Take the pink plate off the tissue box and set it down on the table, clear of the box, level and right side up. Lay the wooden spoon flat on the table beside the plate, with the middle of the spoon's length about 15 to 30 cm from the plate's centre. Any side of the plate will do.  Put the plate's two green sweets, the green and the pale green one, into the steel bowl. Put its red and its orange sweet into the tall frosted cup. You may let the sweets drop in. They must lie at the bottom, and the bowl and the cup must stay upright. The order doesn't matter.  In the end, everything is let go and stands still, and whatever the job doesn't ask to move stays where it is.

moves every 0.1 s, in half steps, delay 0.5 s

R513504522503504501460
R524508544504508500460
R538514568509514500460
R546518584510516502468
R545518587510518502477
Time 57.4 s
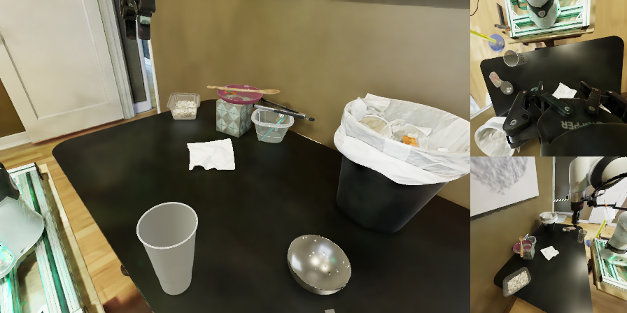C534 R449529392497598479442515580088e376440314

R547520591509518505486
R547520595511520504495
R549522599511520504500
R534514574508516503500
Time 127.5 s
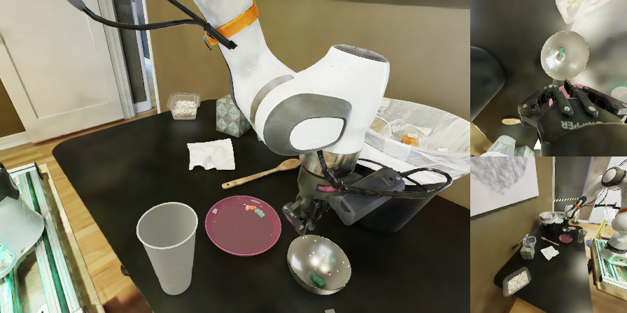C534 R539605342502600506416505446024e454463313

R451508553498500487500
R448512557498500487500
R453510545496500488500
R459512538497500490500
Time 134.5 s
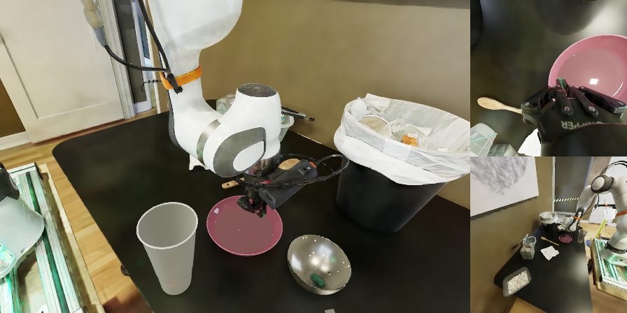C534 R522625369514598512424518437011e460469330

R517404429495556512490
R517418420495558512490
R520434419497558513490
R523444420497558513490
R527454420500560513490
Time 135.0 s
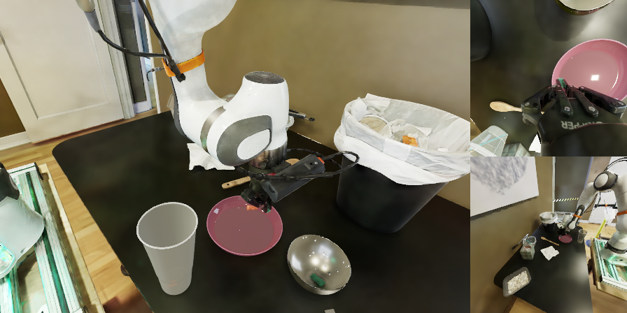C534 R525618368514599510417517447011e457466328

R529460419500560513490
R533466417500560513490
R535472418500558513490
R522478445501542511490
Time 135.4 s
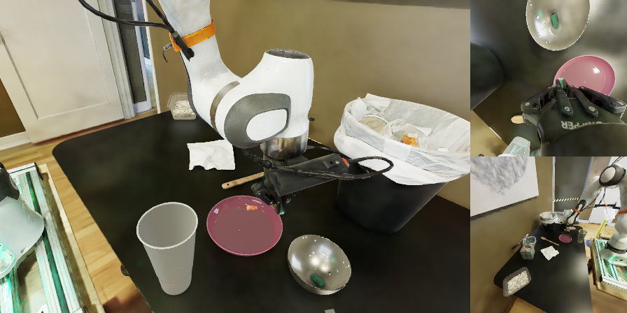C534 R531609356512599504405512470011e452460326

R519490453503540510490
R516500461504540509490
R518504460505538511490
R512502470504530509490
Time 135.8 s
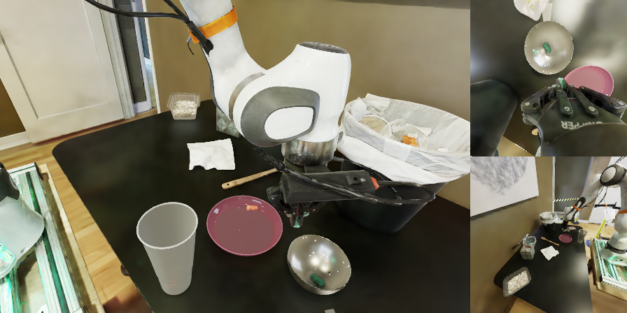C534 R537605343508600500400508497011e452460323

R510504475504526509490
R506504481504524507490
R504502485504524507490
R502500486504522507490
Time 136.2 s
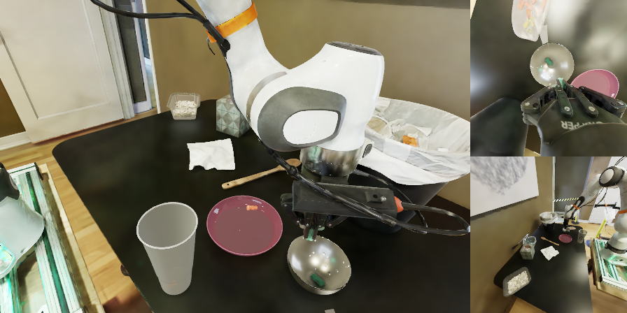C534 R542605335505600499401505515011e453461321

R503498487504520507490
R501498488504520507490
R501498488505520506490
R501498488505520506490
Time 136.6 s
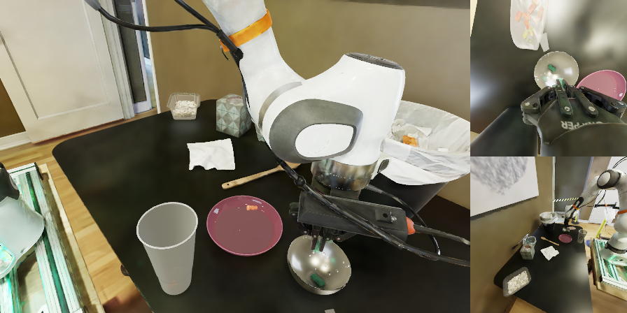C534 R545607331504600499403504526011e456464320

R498494492505516506490
R496492496504512507490
R494488501504510507490
R492486502505508506490
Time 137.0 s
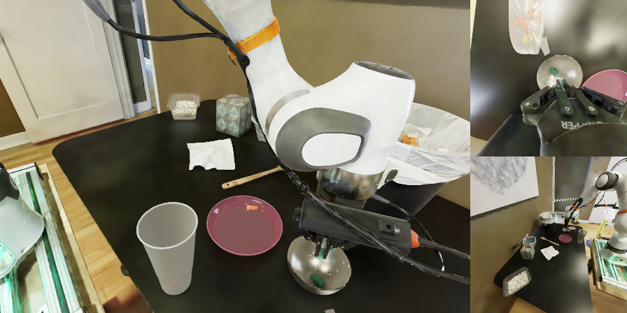C534 R546609328503600499405503532011e457466320

R490486503504508504490
R490486503504508504490
R490486503504506504490
R493486504504504503490
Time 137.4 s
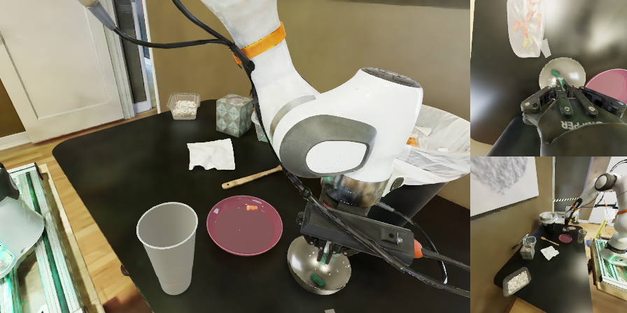C534 R547610327502600499407502536011e459467319

R493486504
R495490503
R495492503
R495496503
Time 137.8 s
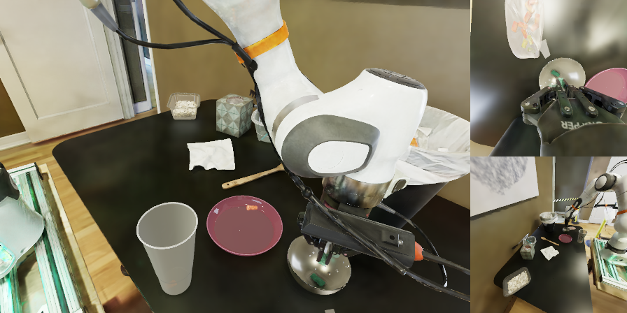C534 R547610326500600500407501538011e459467319

R494500501
R493502499
R493502499
hold
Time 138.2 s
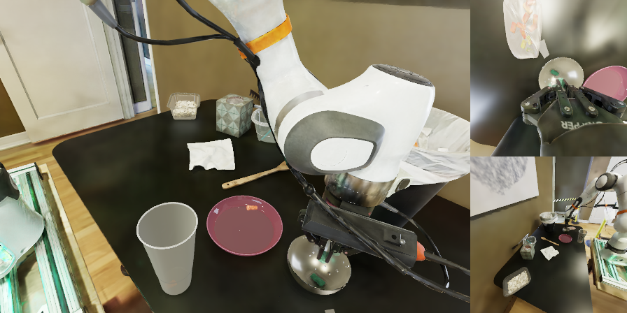C534 R547609327500600501408499539011e458467318

hold
hold
hold
R504500500
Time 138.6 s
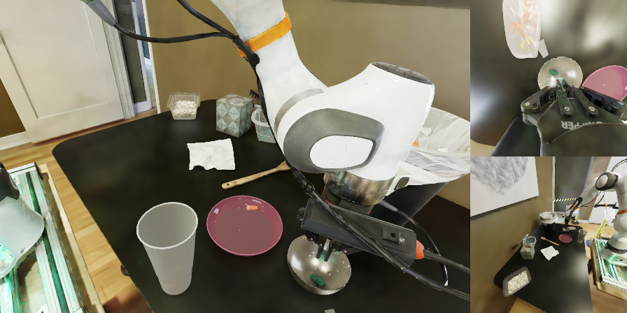C534 R546608327499600501408499539011e458467318

R504502500
R504502500
hold
hold
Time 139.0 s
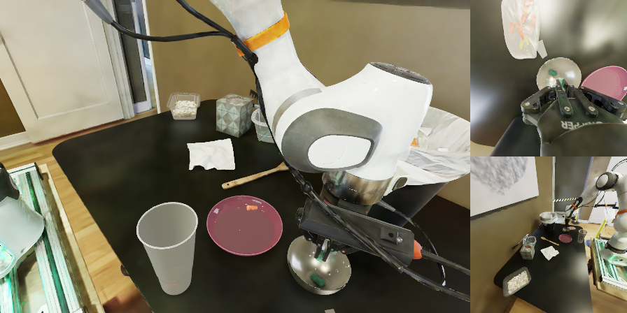C534 R546608327499600501408499539011e458466318

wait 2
R500502500498500501514
R500502500498500501512
R495496509498506501512
R491490518499514503500
R480480537500526504500
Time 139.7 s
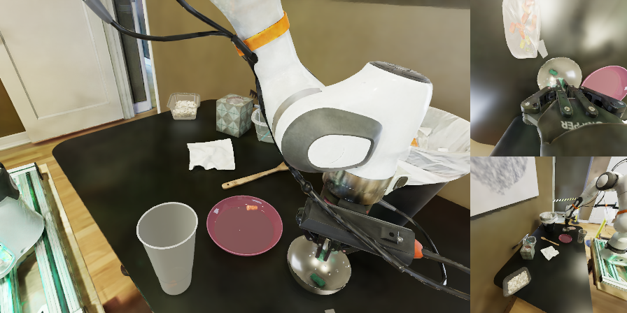C534 R546608327500600501408499539011e457466318

R469470555503534505500
R458468568502540508500
R449468574503544510500
R446476576503548510500
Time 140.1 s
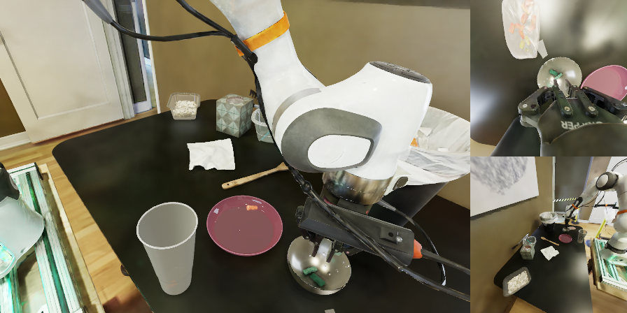C534 R546608327500600501409499541023e457466319

R443482575503548510500
R442492573503550510500
R446498571504550509500
R449504572504550507500
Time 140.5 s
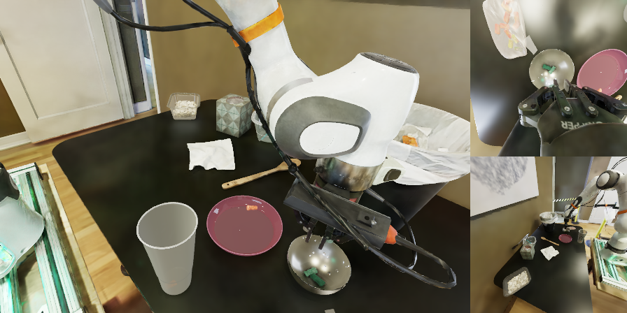C534 R543606335499600503417497556023e456464321

R453508572505548506500
R455514571504548504500
R457518570504550504500
R458522565504546504500
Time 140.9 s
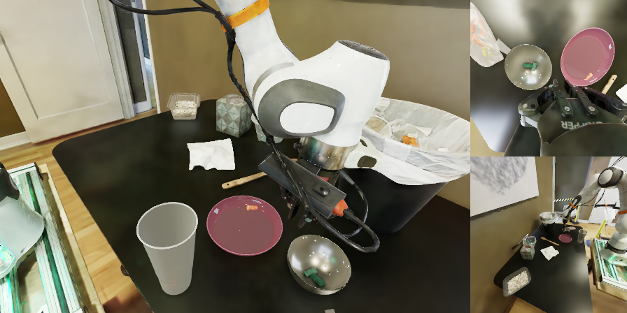C534 R536605347496600507434492575023e453461326

R464524558505542502500
R472524547505534502500
R483518533503524501500
R488518526503518501500
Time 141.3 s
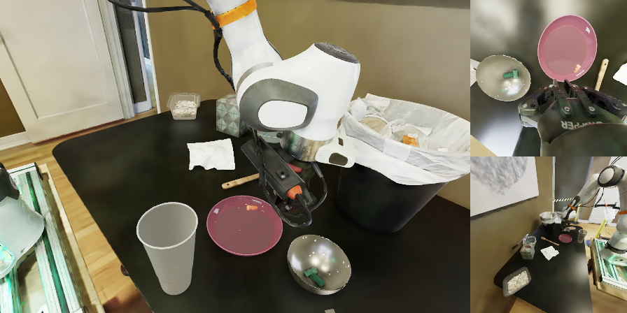C534 R529607358495599512456487589023e452460330

R493520526503516501500
R491522527503516501500
R491522527503514501500
R491522527501512502500
